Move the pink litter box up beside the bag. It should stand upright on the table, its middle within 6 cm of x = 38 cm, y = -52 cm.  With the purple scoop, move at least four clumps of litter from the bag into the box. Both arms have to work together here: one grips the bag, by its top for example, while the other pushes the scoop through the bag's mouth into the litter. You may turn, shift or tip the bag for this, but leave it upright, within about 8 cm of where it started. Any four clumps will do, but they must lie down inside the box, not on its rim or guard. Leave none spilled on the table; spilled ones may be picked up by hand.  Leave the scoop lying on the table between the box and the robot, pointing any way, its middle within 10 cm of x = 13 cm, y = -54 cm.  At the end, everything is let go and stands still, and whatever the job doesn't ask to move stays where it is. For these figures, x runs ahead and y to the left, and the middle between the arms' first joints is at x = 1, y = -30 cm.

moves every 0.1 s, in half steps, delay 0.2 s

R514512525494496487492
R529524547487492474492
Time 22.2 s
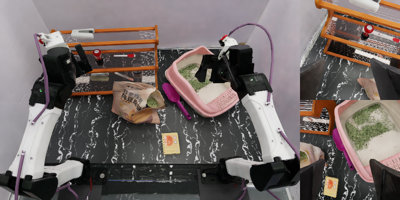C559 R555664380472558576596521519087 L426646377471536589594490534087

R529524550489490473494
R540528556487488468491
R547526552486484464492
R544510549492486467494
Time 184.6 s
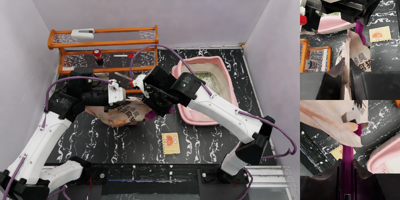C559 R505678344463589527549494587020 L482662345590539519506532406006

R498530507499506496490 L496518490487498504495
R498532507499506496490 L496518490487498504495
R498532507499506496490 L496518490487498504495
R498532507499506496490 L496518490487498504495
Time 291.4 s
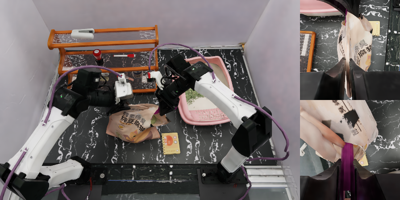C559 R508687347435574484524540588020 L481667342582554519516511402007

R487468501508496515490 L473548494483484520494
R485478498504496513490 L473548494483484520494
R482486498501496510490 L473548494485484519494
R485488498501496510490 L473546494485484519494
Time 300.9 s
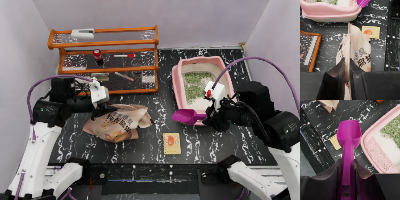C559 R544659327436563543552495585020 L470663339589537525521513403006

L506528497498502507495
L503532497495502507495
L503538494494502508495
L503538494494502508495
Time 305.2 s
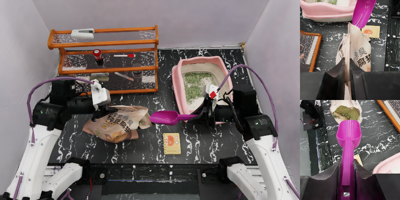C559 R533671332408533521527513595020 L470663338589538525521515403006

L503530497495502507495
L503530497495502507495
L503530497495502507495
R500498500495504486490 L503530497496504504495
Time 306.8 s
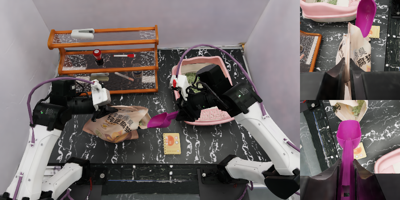C559 R521667333428568511529516595020 L470663338589538525521515403006

R490490512499512487490 L503530497494502505495
R490490512499510487490 L503530497494502505495
R488492511501510489490 L503530497494502505495
R490490509499508490490 L503530497494502505495
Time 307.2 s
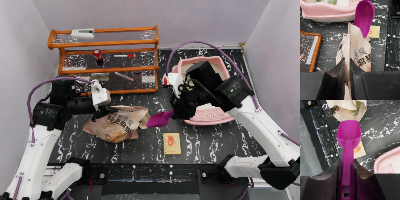C559 R518666334433574511531515594020 L470663338589538525521515403006

R494492508502508493490 L503530497494502505495
R498490507502508496490 L503532497494502505495
R503492506503508497490 L503530497494502505495
R501490504501508499490 L503530497494502505495
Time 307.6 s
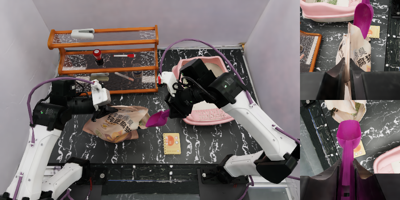C559 R516666335436577510532514594020 L470663338589538525521515403006

R501490504501508499490 L503532497494502505495
R501490504501508499490 L503530497494502505495
R501490504503506500490 L503530497494502505495
R500494506 L503530497494502505495
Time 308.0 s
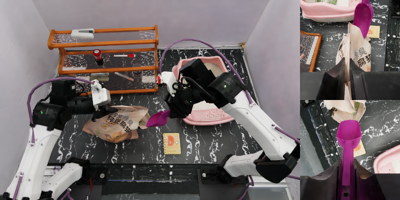C559 R517666335437577511534514593020 L470663338589538525521515403006

R500496506 L503530497494502505495
R498496504 L503532497494502505495
R497496503 L503530497494502505495
R499496501 L503532497494502505495
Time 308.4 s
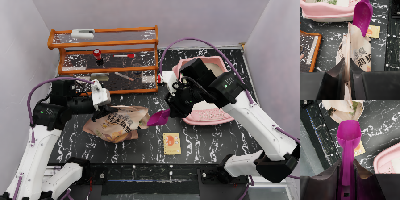C559 R517666335438578513536514592020 L470663338589538525521515403006

L503530497494502505495
L503530497494502505495
L503530497494502505495
L503530497494502505495
L503530497494502505495
L503530497494502505495
R493500504 L503530497494502505495
R488500505501500499490 L503532497494502505495
R487502504 L503530497494502505495
R484504506 L503530497494502505495
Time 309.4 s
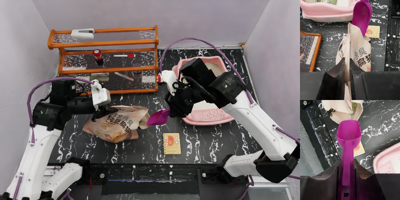C559 R517665336438577513536513592020 L470663338589538525521515403006

R483508508 L503530497494502505495
R483508510 L503532497494502505495
R480510510497504497490 L503530497494502505495
R480510510 L503530497494502505495
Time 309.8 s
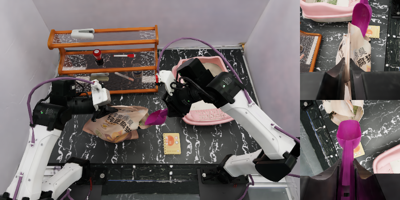C559 R515665336438577513535512593020 L470663338589538525521515403006

R481512509 L503530497494502505495
R483514510 L503530497494502505495
R483514510499504499490 L503530497494502505495
R484516509 L503530497494502505495
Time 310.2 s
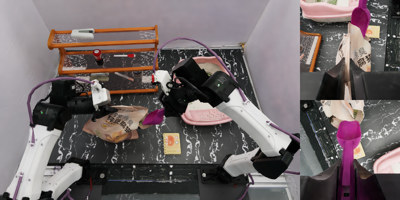C559 R512666337438578513536513593020 L470663338589538525521515403006

R483520508 L503532497494502505495
R483522508 L503530497494502505495
R484524506497504494490 L503530497494502505495
R485528508497504494490 L503532497494502505495
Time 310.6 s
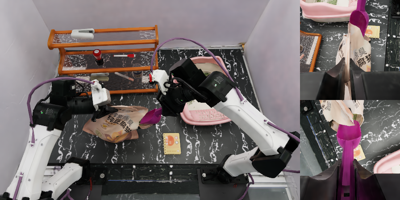C559 R510666337438577514536513592020 L470663338589538525521515403006

R485532508497504494490 L503530497494502505495
R488530508497504494490 L503530497494502505495
R487534506496502496490 L503532497494502505495
R487536506495502494490 L503530497494502505495
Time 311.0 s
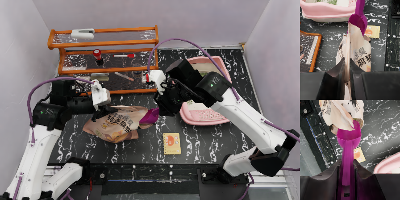C559 R507667338438577515537512592020 L470663338589538525521515403006

R487538504495502494490 L503530497494502505495
R487538504496502493490 L503530497494502505495
R487538504496502493490 L503530497494502505495
R487536506497502494490 L503530497494502505495
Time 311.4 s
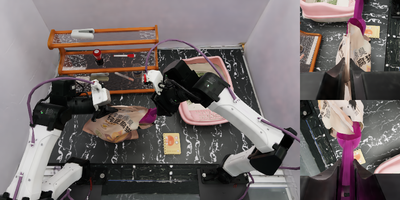C559 R505669339438577515537512592020 L470663338589538525521515403006

R490534507496502493490 L503530497494502505495
R491534505496502493490 L503530497494502505495
R490536504495502494490 L503530497494502505495
R488536505496502496490 L503532497494502505495
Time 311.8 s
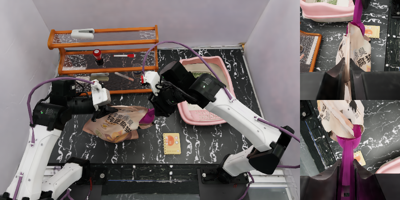C559 R503671339438577515537512592020 L470663338589538525521515403006

R488536505496502496490 L503532497494502505495
R487538504497502494490 L503530497494502505495
R486538505497502494490 L503530497494502505495
R484540506497502494490 L503530497497504506495
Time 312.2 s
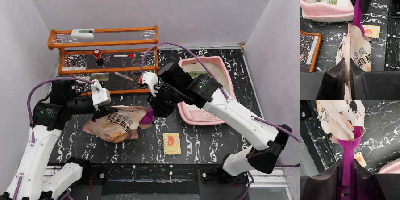C559 R502672339438577514537513592020 L470663338589538525521515403006

R487538506497502494490 L503530497497504506495
R500500500500500500490 L503530497497504506495
R500500500 L504530496497504506495
R501496499 L503530497497504506495
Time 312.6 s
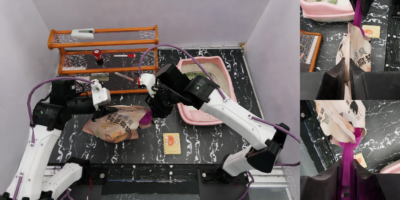C559 R501674339439578514537513592020 L470663338589539526522515403006

R501496499 L504530496497504506495
R501498499 L504530496497504506495
R500500500497500503490 L503530497497504506495
R500502500496500504490 L504530496497504506495
R499504501494500505490 L504530496497504506495
R496506498494500505490 L503530497497504506495
R496508498493500507490 L503530497497504506495
R496510501493500507490 L503530497497504506495
R496512501494500508490 L504530496497504506495
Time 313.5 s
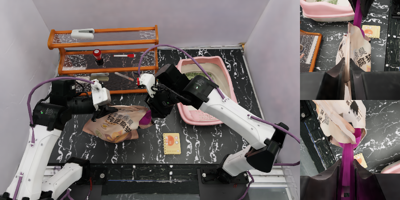C559 R501674339438578514537513592020 L470663338589539526522515403006

R497512503494500508490 L504530496497504506495
R497512503493500507490 L503530497497504506495
R497514503493500507490 L504530496497504506495
R497516503493500507490 L504530496497504506495
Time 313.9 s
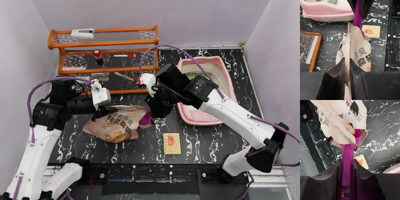C559 R500675340437577512537516591020 L470663338589539526522515404006

R497518503493500507490 L504530496497504506495
R496520501491500505490 L504530496497504506495
R496518501493500504490 L504530496497504506495
R500500500500500500490 L504530496497504506495
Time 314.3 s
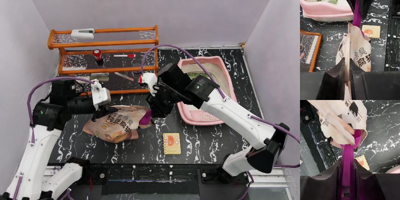C559 R500675340435575511537519591020 L470663338589539526522515404006

L504530496497506506495
L504530496497506506495
L504530496497506506495
R500500503498498507490 L509528498495504507495
R499500501496496514490 L514528498495502510495
R511506501492494527490 L530528497493502520495
R526510498490492539490 L544528498493502528495
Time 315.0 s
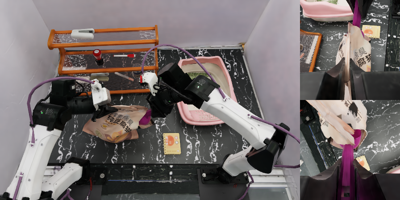C559 R501675340434575511537520591020 L471663338588539526522515404006

R537516499486490547490 L557530497493504534495
R540520499488488552490 L561534496491504538495
R540524499489484553490 L561536496492502539495
R538526498490482555490 L563538492492502539495
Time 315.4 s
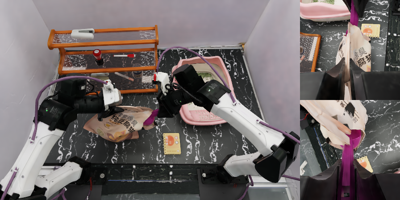C559 R507678341425565508536531588020 L478662337585547524517518403006

R536528497495482554490 L559540487492504539495
R534530499498484551490 L557542483492506539495
R529528496503488545490 L550544481493508536495
R524524494508490539490 L544544477493510534495
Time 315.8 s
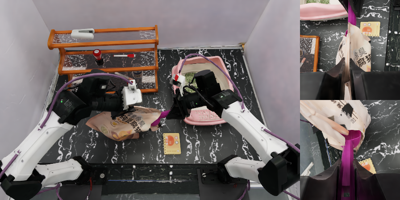C559 R516684342412547504528546584020 L488662337578558523513521403006

R519518491511494533490 L537544475493512531495
R516516491511498530490 L532544473494512529495
R519514491511500530490 L530544473494514529495
R519514491511502530490 L530546473494514529495
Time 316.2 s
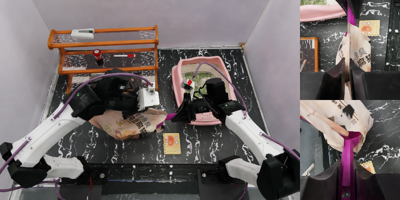C559 R520688341405531503518550585020 L496663336572566521508523403006

R519514491510502529490 L527550473494514529495
R517510492510502526490 L522550474494512529495
R513508494510500520490 L515548475494512527495
R512506495508500515490 L508546476493510525495
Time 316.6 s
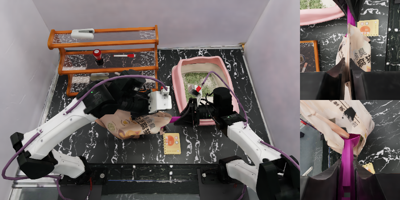C559 R523692339402517506514550585020 L503664335568571519502524403006

R510506496507502510490 L502542479493508522495
R507510496501502507490 L500542479493508522495
R507516496 L500540479493508520495
R507516496498502504490 L497540479493508520495
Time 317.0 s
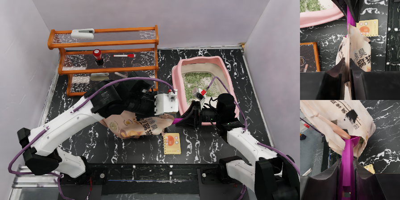C559 R525693338401510507511549586020 L506665334565574518499525403006

R506516497 L495540480493508520495
R506514497 L495540480492508518495
R504514499 L494538481492508518495
R504512499 L492538480494508517495
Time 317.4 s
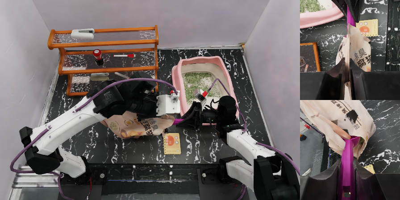C559 R525694338401508507510549587020 L507665334564574518499525403006

R504512499 L491538481494508517495
R504512499 L491538481494508517495
R504512499 L492538480494508517495
R503512500 L491538481494508517495
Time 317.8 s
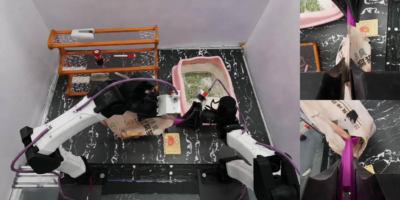C559 R525694338401508507510548587020 L507665334564575518498525403006

R501510501 L491536484492506515495
R501506501 L489536485492506515495
L488536487492504515495
L488536487492504515495
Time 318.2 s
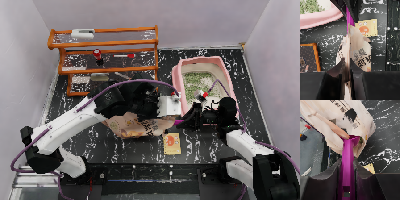C559 R526695338401508507510549587020 L507665333564575518497525403006

L488536487492504515495
R499502501500502500490 L488536487492504515495
R496502504503504500490 L488536487492504515495
R496504504504504502490 L488536487492504515495
R494502505506506500490 L488536487492504515495
R493502504510506502490 L488536487492504515495
R493502504514508501490 L488536487492504515495
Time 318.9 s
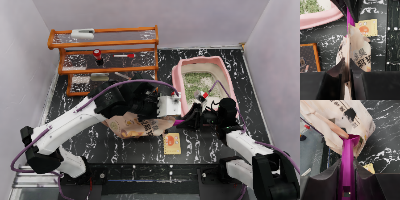C559 R526695338401507508510549587020 L507665333564575518497525403006

R493502504517510501490 L488536487492504515495
R491500502520512501490 L488536487492504515495
R492502500520512501490 L488536487492504515495
R492504497518510502490 L488536487492504515495
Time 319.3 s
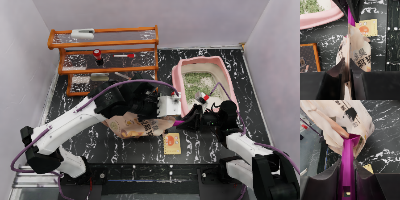C559 R526696337401506510511544589020 L507665333564575518497525403006

R492502500514506501490 L488536487492504515495
R493500501510504499490 L488536487492504515495
R493498504506504500490 L488536487492504515495
R494500503 L488536487492504515495
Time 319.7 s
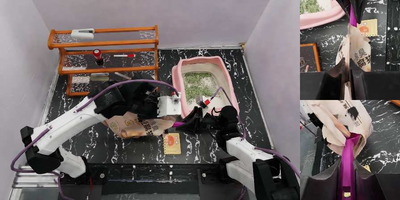C559 R525697336401504513514539591020 L507665333564575518497525403006

R496500501 L488536487492504515495
R496500501 L488536487492504515495
R496500501 L488536487492504515495
L488536487492504515495
